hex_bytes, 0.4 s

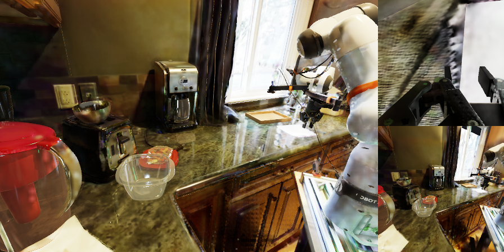R 732 403 1021, -1 100 0, -100 -1 -7, 42. Camera 416, 1 38 92, 100 -3 0

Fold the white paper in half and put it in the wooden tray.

7FF8048038027F87F9FFD
